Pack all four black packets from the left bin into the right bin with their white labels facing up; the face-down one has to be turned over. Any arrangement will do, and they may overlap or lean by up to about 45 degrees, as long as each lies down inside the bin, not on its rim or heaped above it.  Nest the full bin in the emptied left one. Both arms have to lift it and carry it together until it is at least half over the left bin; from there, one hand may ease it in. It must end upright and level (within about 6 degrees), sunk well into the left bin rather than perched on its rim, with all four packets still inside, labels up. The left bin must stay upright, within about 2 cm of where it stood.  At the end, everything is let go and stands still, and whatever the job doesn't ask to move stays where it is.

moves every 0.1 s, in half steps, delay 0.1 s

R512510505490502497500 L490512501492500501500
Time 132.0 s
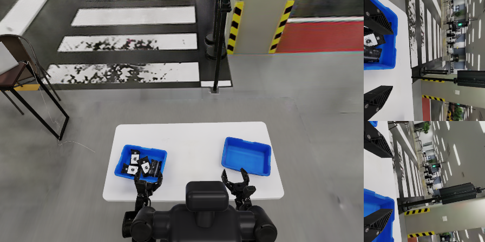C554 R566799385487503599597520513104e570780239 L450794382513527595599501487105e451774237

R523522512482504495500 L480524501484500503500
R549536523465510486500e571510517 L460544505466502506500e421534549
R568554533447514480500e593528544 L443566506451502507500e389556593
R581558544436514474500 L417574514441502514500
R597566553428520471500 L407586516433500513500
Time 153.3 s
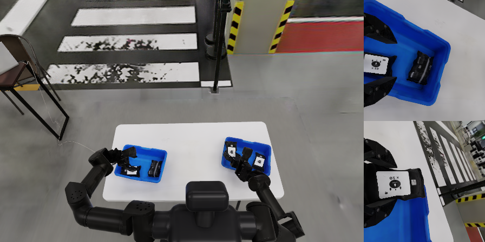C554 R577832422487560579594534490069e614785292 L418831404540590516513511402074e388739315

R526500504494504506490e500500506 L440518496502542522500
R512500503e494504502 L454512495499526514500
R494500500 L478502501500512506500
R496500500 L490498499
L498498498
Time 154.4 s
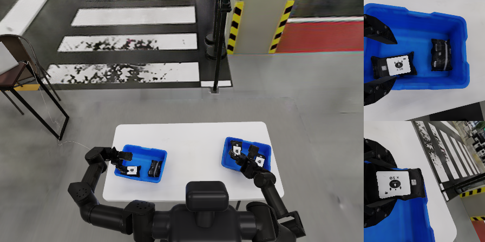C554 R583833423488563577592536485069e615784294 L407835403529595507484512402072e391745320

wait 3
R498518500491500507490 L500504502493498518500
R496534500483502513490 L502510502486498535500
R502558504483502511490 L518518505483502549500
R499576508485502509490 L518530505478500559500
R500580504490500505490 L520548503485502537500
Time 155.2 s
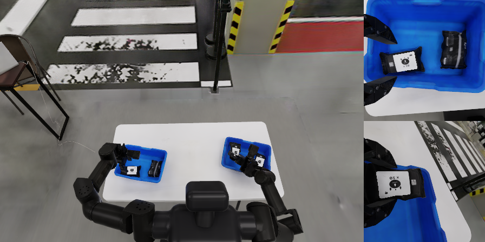C554 R582839423483568571589541482069e614785297 L404837402506600498485499401072e393746323

R500568506 L516564501495502512500
R504544504 L490566493
R500528502 L496562496
R502510504502502500518 L498544498
R502502502502502500518 L498530500
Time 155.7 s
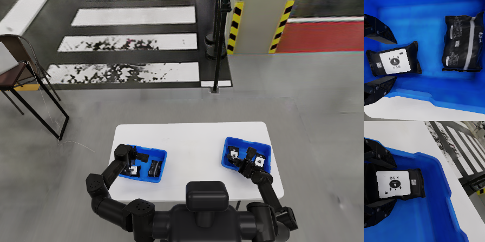C554 R581853424482571568588542480069e611787301 L406851402489599490486489402072e400754330

R502488498500500500516 L501514512
R502476498500500500507 L503508520
R507446484503492492506 L504502532
R508428466505482486505 L501502538
R510410435512464473508 L502500534
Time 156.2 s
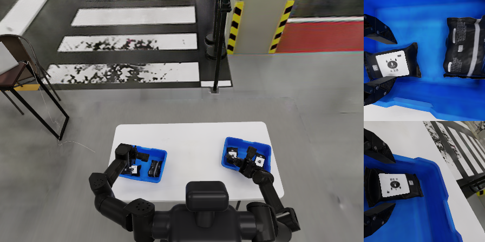C554 R581847422481571568590540483087e615783298 L406854405489599491486489402072e403756333

R508404406515450461507 L500500526
R505410390515442455506 L499492510
R501416392515440455500 L498482500502500498500
R500442418508456466500e555402456 L480466493505496478506
R496462444505472478500e528440470 L464454492511490463506e463482461
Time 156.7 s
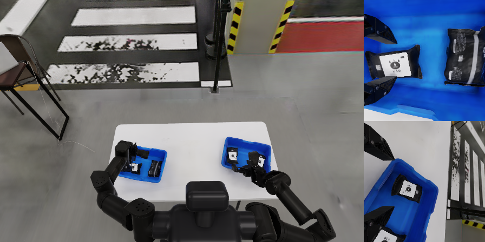C554 R584827401476570567596510525096e635762285 L406852409490599492485490402072e405756336

R500484472503486490500 L448460498512486465505e472488468
R501492492502494496500 L464476502510488469500
L484490503505494482500
L492498505504496494500
L506500506
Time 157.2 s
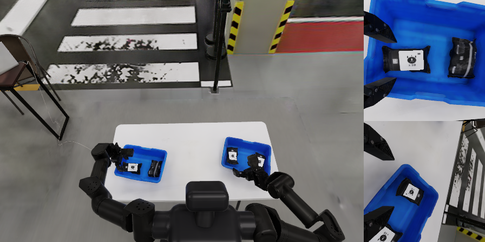C554 R583823394474571566593500537096e638754282 L398845407516599497491499400078e399753331

L504500506
L502500504
L502500504
hold
hold
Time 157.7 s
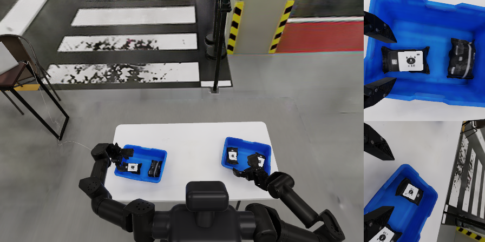C554 R583822394474571566593500537096e638754282 L398845407517598498491500400078e400753331

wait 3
R482498503500494500500 L504514502500508504500
R464496504500490498500 L506528502500516506500
R425492509500476496500 L510546501500514504500
R393488513500464496500 L506554498500508504500
R371480517500456494500 L502550496
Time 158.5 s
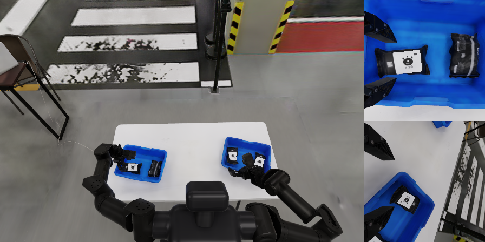C554 R573821395468571562588498548096e638755289 L400851408514599498484501401078e403755334

R356478520502454494500 L504542498
R348474524504452496500 L500528498
R350476522502452496500 L500520498
R356478522500452494500 L498510498500500500460
R356478520500452494500 L500504498500500500460
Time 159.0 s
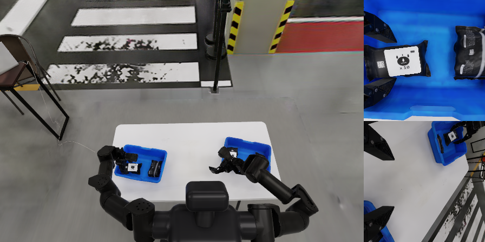C554 R541817399450572548564494577096e628766311 L400859408514599498483500402078e407759337

R356480520502454494500 L500502500500500500460
R358484520503454492500 L500504498498500500475
R358486518501452492500 L502502498498500500475
R360484521501452492500 L502502498498500500475
R372486521503458492500 L500494496
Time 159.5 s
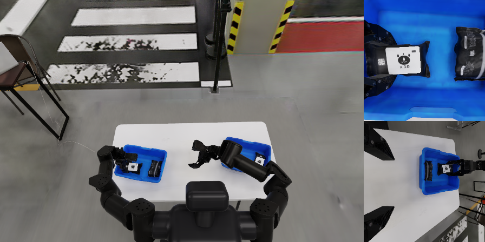C554 R501811404437575521521491597096e606764342 L400859408514599498483501401056e408759337

R384488520503462492500 L500488496
R421494517500472494500 L506468496
R449498515500482496500 L510450499
R481504511500494496500e473496510 L542438501499498492490
R492504501 L570434501497496488490
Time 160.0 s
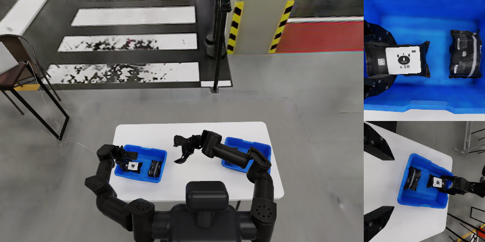C554 R479808407437577505495489599096e587755357 L403852408515599497484500401056e403757334

L604438499495496482490
L624442498496494478490
L632446499494494478490
L632444499494494478490e508518499
L634444499494494478490e514522503
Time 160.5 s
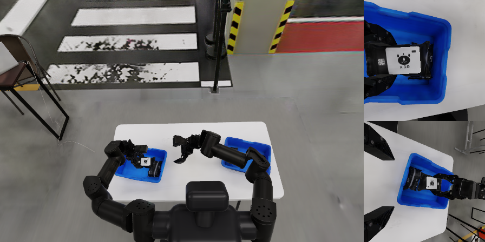C554 R479809407437578505495489599096e586756357 L430838408531595495490498401056e400755330

L636444499494494476490
L624446498496494478490
L614450500495494480490
L582464502497496486490
L556474506499498490490
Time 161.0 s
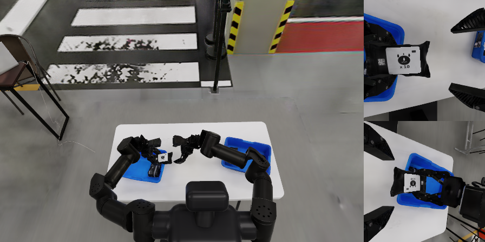C554 R478809407437578505495489599096e585756357 L459827407547588492495493400056e403759331

L522484507
L510490507
L500496506
L500496506
L500496506
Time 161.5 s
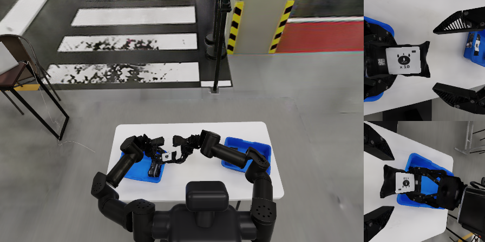C554 R478809407437578505495489599096e585756357 L466824407551586491495493400056e405760333

L500496506
L500496506
L500498504
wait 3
R490514499498502500500
R480528501496506498500
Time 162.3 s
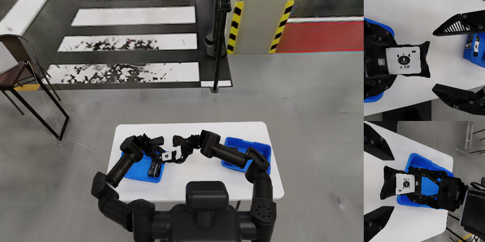C554 R478809407437578505495489599096e585756357 L466824407551586492496493400056e405760333

R468548500496506498500
R460560501
R468552500
R482534501
R496516504500502498460
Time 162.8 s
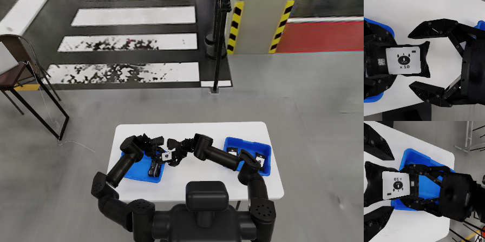C554 R470819408438578506498491600096e576760356 L466824407551586492496493400056e405760333

R500508500498502498460
R502504498498500500460
R502502500500500500460
R500502496500500500468
R500504496500500500472e504490504
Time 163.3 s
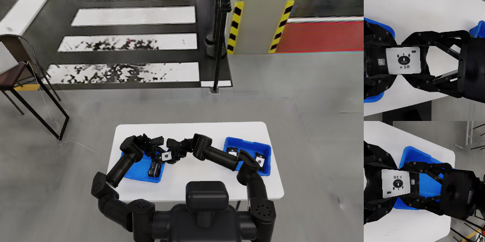C554 R470819408438578507499491600060e575760356 L465824408551586492496493400056e405760333

R500504496498500500472e506488506 L502498500500500500536
R502502496498498500472 L502498500500500500536
L494488502500500500531
L484480501500500502513
R518500505502508500490 L470472500500492498500
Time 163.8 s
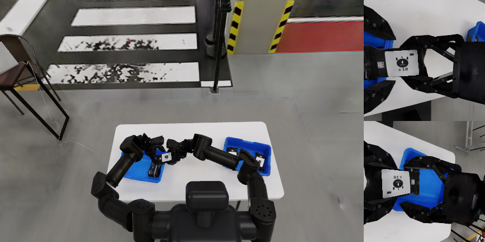C554 R470820407438579505498492600060e577760356 L465822408551586493496494400089e404759332

R536502506502514500490 L462468499498484494500
R574506505500530504490 L452496499501462488500
R600506507500542506490 L454522497501446482500
R626512505500550506490 L449554483498434478500
R628508503499552508490 L453564485500428476500
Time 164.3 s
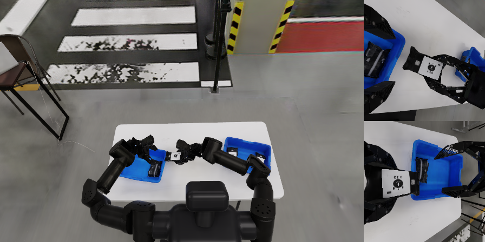C554 R487823410441578522524491597060e590766349 L457820410561579512526495404090e397757321

R636510501499554508490 L451574479498424474495
R638510503502554506490 L453574477498424474495e493528395
R638510503500554506490 L455570477498430476500e509542400
R638510505499556508490 L461562479500436476500
R642512508501556508490 L469546484499454482500
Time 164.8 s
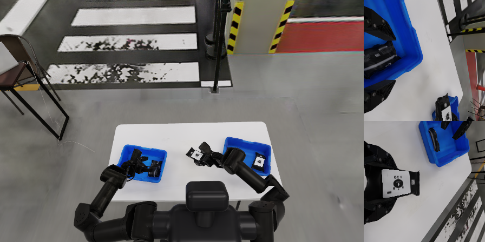C554 R522826412455575549567492574060e606779326 L446834408555563554578484439086e393762298

R642516504500556506490 L481534485499472488500
R644514506500556506490 L488514495500486496500
R642512506501556508490 L494510494
R642512508501556508490 L498504496
R640514506501556508490 L500504496
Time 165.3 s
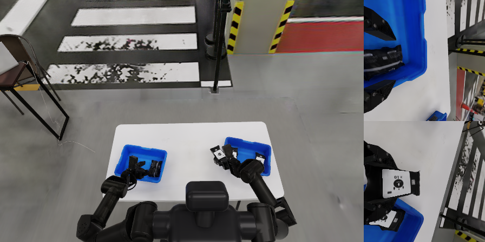C554 R559830414481573566594495533060e609787304 L442839407549559564586478454086e396767290

R642512508502558506490 L500504498
R644516506500558506490e456528465 L498504498
R632514507499552508490 L498504498
R626512507502550506490 L500504498
R590508506502536504490 L500504498
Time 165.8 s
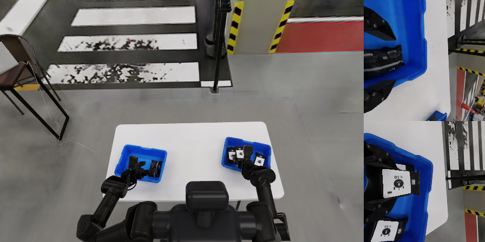C554 R590833415508572569599499489060e601793294 L442839407549560564586478454086e396767290

R556506504500522504490
R526500504500510502490
R508496505
R498496504
R498496504
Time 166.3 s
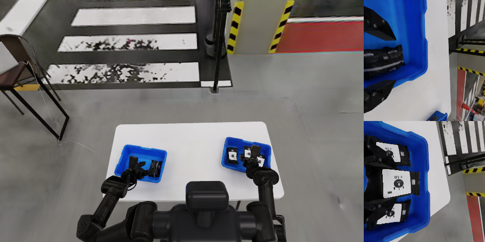C554 R604834415519572567596501471059e598794294 L442840406549560564586478454086e396767290

R498496504
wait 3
R504516504496502494490 L504514502498502502500
R505534508493502487490 L508530507498504504500
R501562512493500487490 L515546509
R501582512493500487490 L523552510498504500500
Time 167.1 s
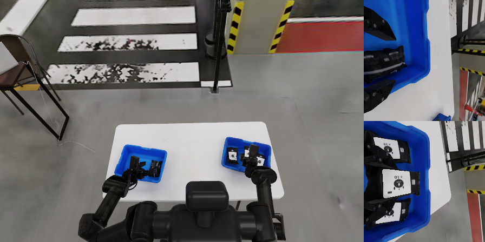C554 R605838417524572565595495470059e597794296 L442844407548562563586480454086e398769292

R502584504494498494490 L525548510
R498572504 L521538511
R504548500 L516526507
R500532498 L510520501
R500510502500500498518 L498508502
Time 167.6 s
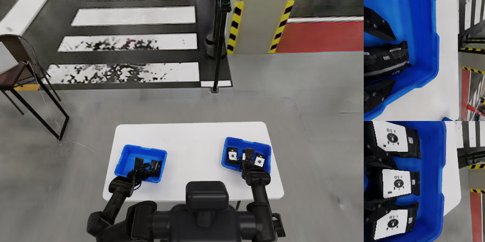C554 R606854419527573563595491470059e597794297 L446855410548562562586480453086e403776296

R498506498498500498518 L490502503
R496496496498500500515 L480498507
R496484498500498500507 L473496508
R492458493500494500507 L474496506
R491442483500490500505 L478496506
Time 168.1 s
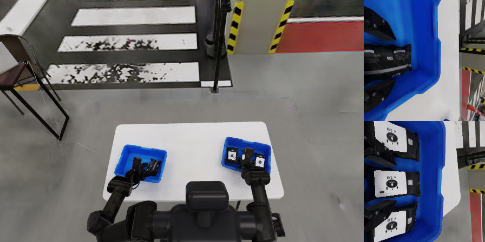C554 R605853418526573563595491471076e598794297 L442856411548562561586479453086e403776297

R478426468504476502511 L492488503
R461422451504462504508 L500478500500500502500
R446422432502448504513 L501468486491494511505
R437420426504442506509 L498462474481488521505
R441428424504442506508 L497454462472484532506
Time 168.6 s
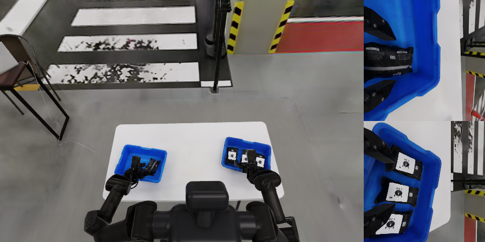C554 R594835408501573569600496502090e611787287 L440853409542569559589482458088e401773297

R445434430504446504500 L493456455467480542500
R461454449502462502500 L500460468476486532500e524526530
R472472464500476502500 L505466484485492519500e530532530
R487488481500488500500 L502482496493494508500
R496496494 L504486506
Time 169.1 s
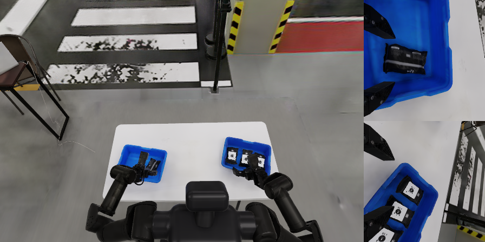C554 R583823395475571566593500536096e626772277 L438846400513588545596499473092e402774302

L500496502
hold
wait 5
R485490507503498512500 L501500508496516502500
R471478516506496522500 L503502516494530502500
R445458536511494545500 L499526522496526504500
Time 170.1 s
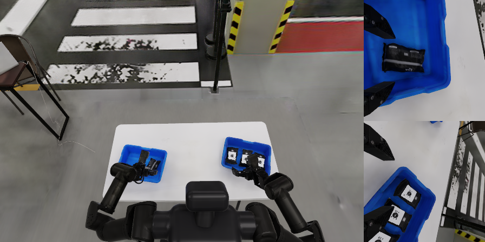C554 R580821395469568566592504539096e626773277 L438845401516589543594499466092e402773304

R420438553518490565500 L503552520496518504500
R407426564521488578500 L509564511494510502500
R397424565520486584500 L509558511
R393420571522486588500 L510544505
R393420571522486588500 L506530500
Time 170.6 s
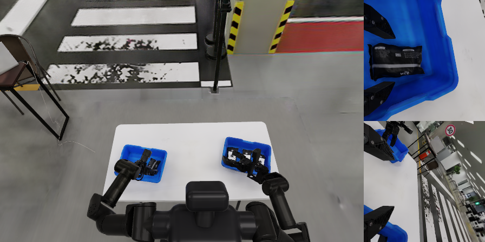C554 R557802408430523568569549554096e615783283 L439856406519590539590500456092e402771312

R399428567521486582500 L504514502500500498460
R405432564519486575500 L504506500500500498460
R433452548512490553500 L502502498498500500460
R456470533508494535500 L498504496498500500460
R485486517505498516500 L498504496498500500460
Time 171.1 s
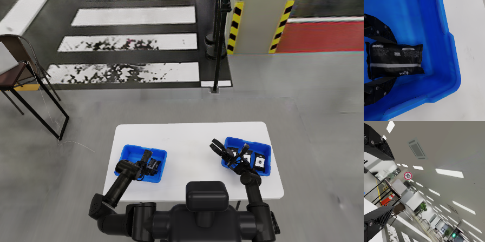C554 R535785422426466558524568570096e592796300 L439858406519590539590500456073e403772312

R491498507e509496511 L500504496500500500460
Re524492504 L500496496
R498504502 L500488496
L498464498
L498440506
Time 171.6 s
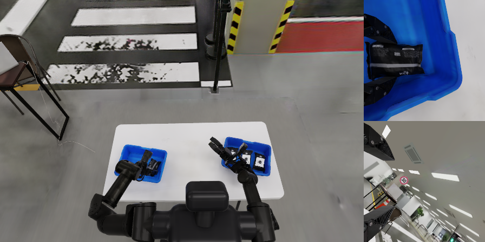C554 R533784423427462557520568571096e592795304 L440857405520590538590499456073e402771312

L513418513503500492490
Re516494501 L529406514505504484490
Re518494501 L561404522508508468490
R498504498 L593410522507510452490
L615418522508512442490
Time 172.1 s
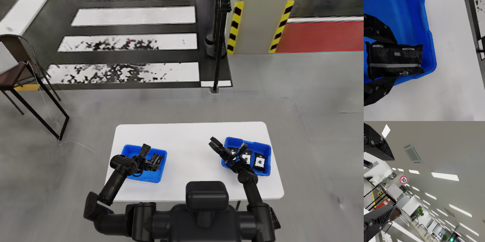C554 R534784423428462557520568571096e593795304 L446840407532587539588489453073e399767312

L621422524508514438490
L623428522508514436490
L623426524508514434490
L625426521508514434490
Re514494501 L625426523508514436490e570558527
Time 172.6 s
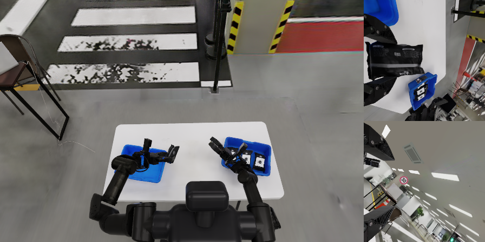C554 R533784423427462557520568571096e593795304 L481818412580548536559446440073e406774314

Re514494501 L625426523508514436490e584558534
L625422525508514434490
L623424524508514434490
L625426523506516436490
L617432520506514440490
